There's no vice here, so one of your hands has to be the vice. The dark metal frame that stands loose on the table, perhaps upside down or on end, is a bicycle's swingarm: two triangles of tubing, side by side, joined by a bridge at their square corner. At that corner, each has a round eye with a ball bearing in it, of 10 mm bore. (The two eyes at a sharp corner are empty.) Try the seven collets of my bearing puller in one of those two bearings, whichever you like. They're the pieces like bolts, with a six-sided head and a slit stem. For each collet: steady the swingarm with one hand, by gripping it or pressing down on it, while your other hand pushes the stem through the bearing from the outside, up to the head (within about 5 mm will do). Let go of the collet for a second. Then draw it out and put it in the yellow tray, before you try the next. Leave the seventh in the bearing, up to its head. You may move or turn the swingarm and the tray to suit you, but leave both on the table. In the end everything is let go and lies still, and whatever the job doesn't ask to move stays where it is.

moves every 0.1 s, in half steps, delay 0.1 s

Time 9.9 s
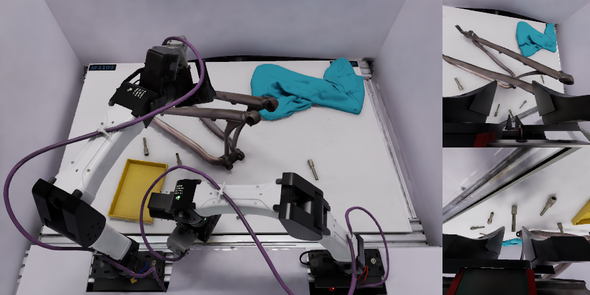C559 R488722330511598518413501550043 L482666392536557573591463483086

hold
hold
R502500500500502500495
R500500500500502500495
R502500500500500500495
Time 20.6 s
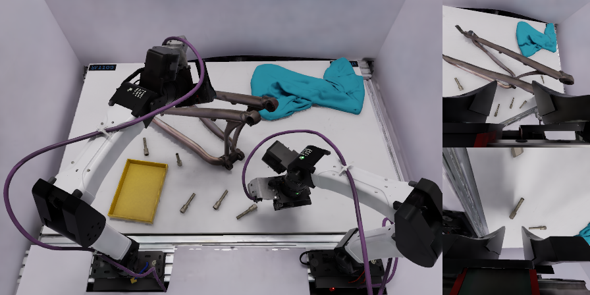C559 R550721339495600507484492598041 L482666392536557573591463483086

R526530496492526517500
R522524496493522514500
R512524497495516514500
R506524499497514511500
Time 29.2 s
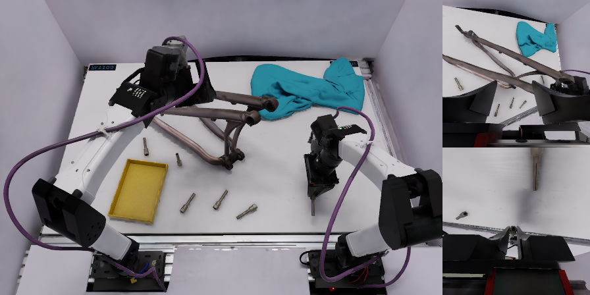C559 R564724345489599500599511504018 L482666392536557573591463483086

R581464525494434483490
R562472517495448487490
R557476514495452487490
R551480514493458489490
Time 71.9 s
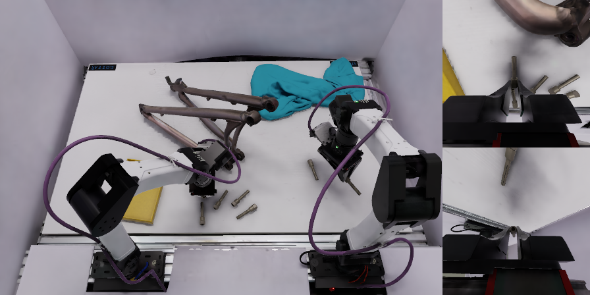C559 R585716353505600492581500558017 L481736349499595532600502497017

L516490506504508499490
L516490506504508499490
L516490506504506499490
L512490507
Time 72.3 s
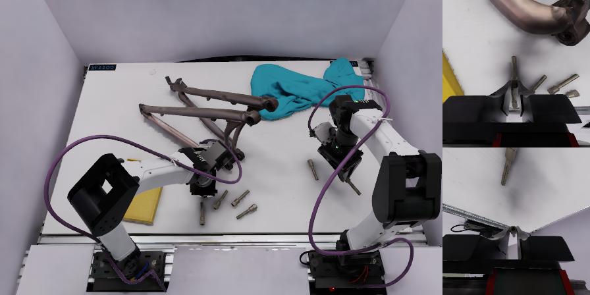C559 R585716353505600492581500558017 L482736349500595532600502495017

L505494505
L499498502
L496500501
hold
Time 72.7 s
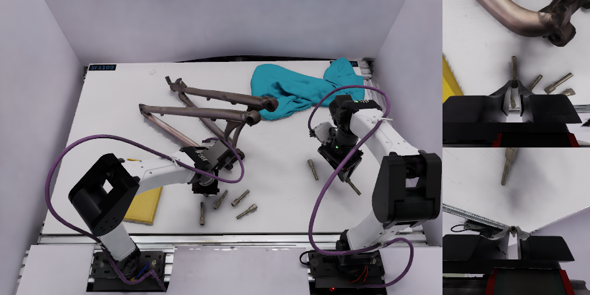C559 R585716353505600492581500558017 L483735350501594533600501493017

L498500500500500500514
L498500500500500500513
L498500500500500500512
hold
hold
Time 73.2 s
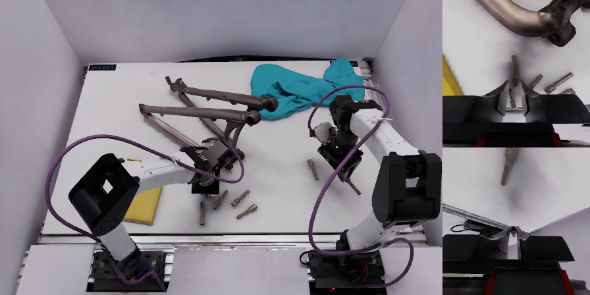C559 R585716353505600492581500558017 L483735350501594533600501493029

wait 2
L498494499
L498488499
L498476499
L500464498
L496452499500500500513
L491444496500500500513
L464440495498500500509
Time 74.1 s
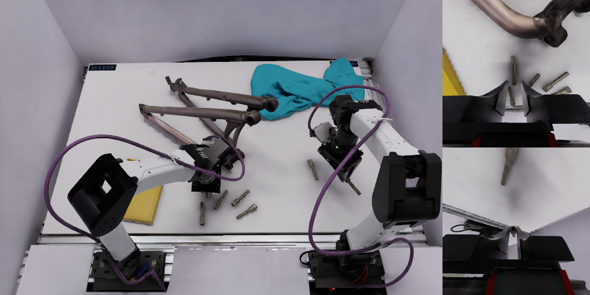C559 R585716353505600492581500558017 L484732351502594534600501493037

L442438490
L415446491495500503500
L402458490491502504500
L400476482487504505500
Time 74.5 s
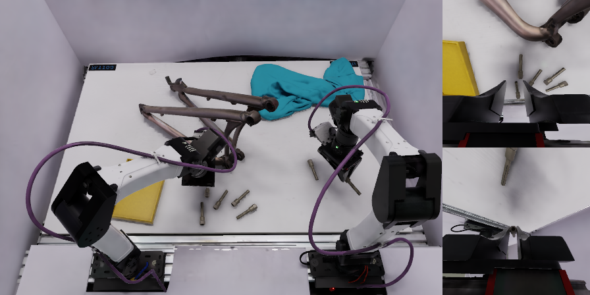C559 R585716353505600492581500558017 L478722353503593536600500494042

L397492475484506508500
L396496471483510506500
L398494472484510504500
L425496474486510502500
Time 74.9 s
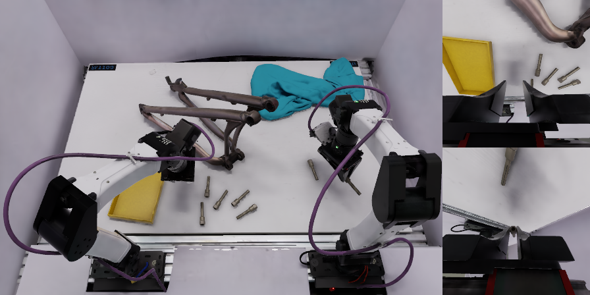C559 R585716353505600492581500558017 L463719354500594534600501495042

L428500477486512502500
L426504478484514502500
L410506478484512502500
L428504477486510502500
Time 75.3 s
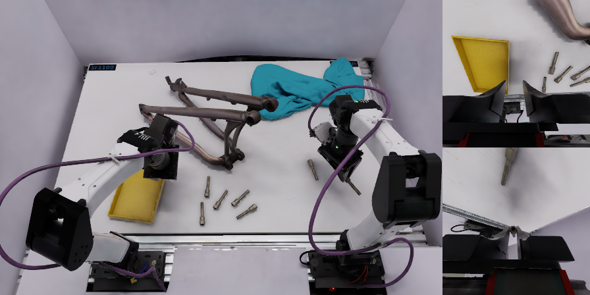C559 R585716353505600492581500558017 L450718355500595531600503493042

L434508476488512501500
L432512478487514499500
L418516480485514500500
L433514482487510499500
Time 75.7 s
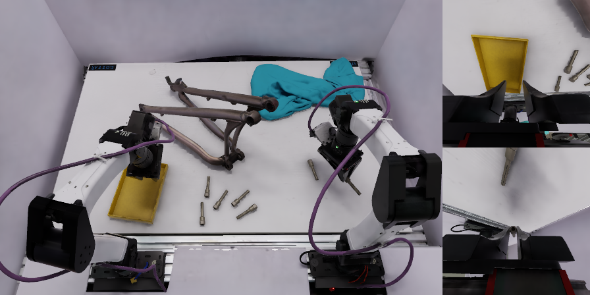C559 R585716353505600492581500558017 L438718355498596529600504492042

L442518482487514497500
L442524482486514495500
L434530484486514493500
L448528484486510495500
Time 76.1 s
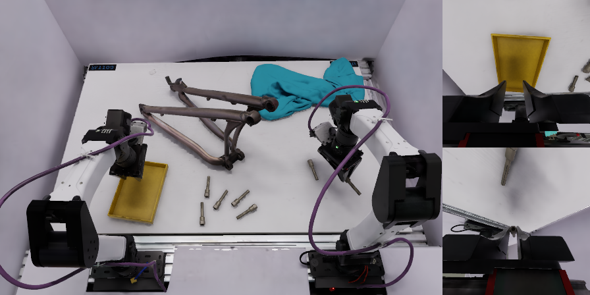C559 R585716353505600492581500558017 L426718355497596527599506490042

L466530488490512492500
L476528494492512492500
L476528496493510489500
L474528496494506491500
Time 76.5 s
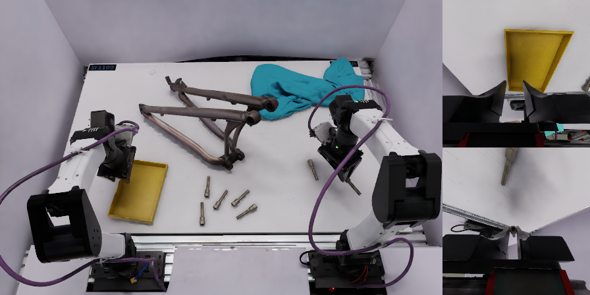C559 R585716353505600492581500558017 L418721355497597523599506488042

L485524498496506491500
L491522498498506490500
L496522499498504490500
L497522497498504490500
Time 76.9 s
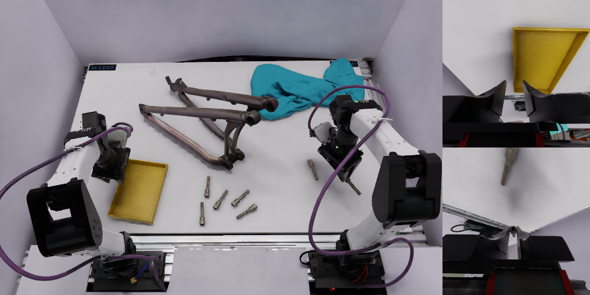C559 R585716353505600492581500558017 L413723355498598521599505486042

L499524496496502491500
L499526494496502491500
L502524493496502491500
L506520492498502490500
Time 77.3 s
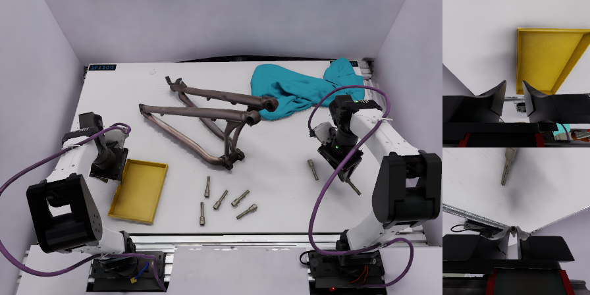C559 R585716353505600492581500558017 L411725356498598521599505485042

L510516491498502490500
L512514489498500490500
L512514489496500491500
L512514489496500491500
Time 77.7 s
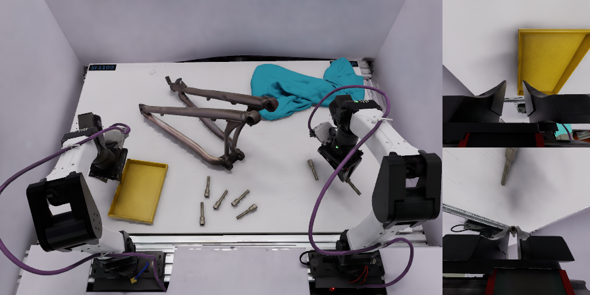C559 R585716353505600492581500558017 L411726356499598521599505484042

L510512489496500493500
L508508492497500495500
L505504497
hold
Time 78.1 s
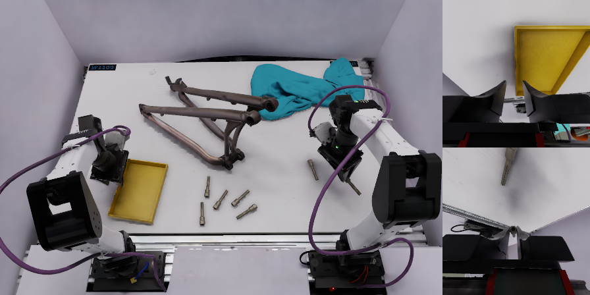C559 R585716353505600492581500558017 L412727355502598520599501484042

hold
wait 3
L500510500
L500520502
L501528504
